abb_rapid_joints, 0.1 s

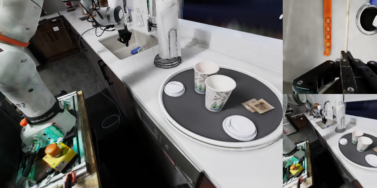R joints 32 47 15 -86 -15 143 124, 531 541 16, 9 16 -98, 94 30 14, 4. Camera 253 -518 447, 21 72 -67, 90 -41 -15
MoveAbsJ [32.0,46.9,15.5,-86.5,-14.6,143.0,123.8], vmax, fine, tool0;
g_MoveTo 4.3;

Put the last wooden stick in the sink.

MoveAbsJ [35.9,62.0,11.4,-73.3,-16.0,146.9,125.3], vmax, fine, tool0;
g_MoveTo 0.1;
